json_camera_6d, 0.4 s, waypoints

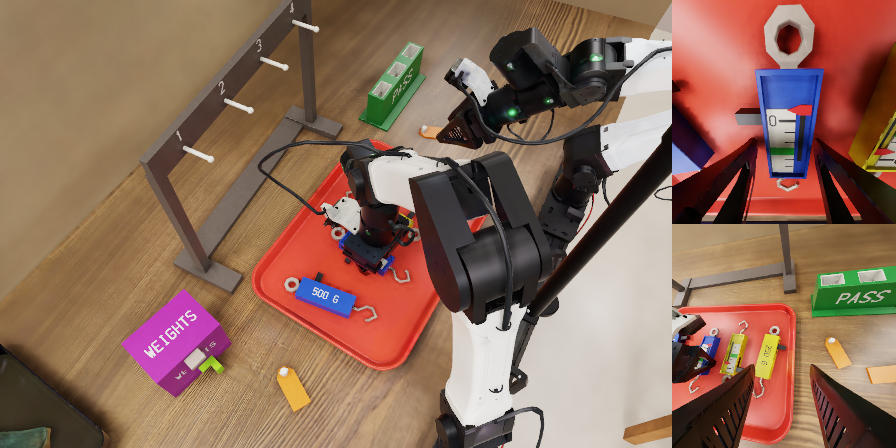R 198 -169 862, -65 17 74, 48 -67 57, 56. L 68 60 869, 1 53 85, 60 -68 42, 57. Camera 794, 0 -51 -86
{"right": {"position": [0.198, -0.169, 0.862], "rotation": [-0.593, -0.723, -0.355, 0.477, -0.671, 0.568], "gripper": 0.056}, "left": {"position": [0.068, 0.060, 0.869], "rotation": [-0.797, -0.509, 0.324, 0.604, -0.679, 0.418], "gripper": 0.057}}

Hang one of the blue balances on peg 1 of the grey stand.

{"right": {"position": [0.182, -0.159, 0.863], "rotation": [-0.701, -0.708, -0.088, 0.569, -0.630, 0.528], "gripper": 0.055}, "left": {"position": [0.065, 0.056, 0.871], "rotation": [-0.797, -0.514, 0.316, 0.604, -0.678, 0.420], "gripper": 0.053}}
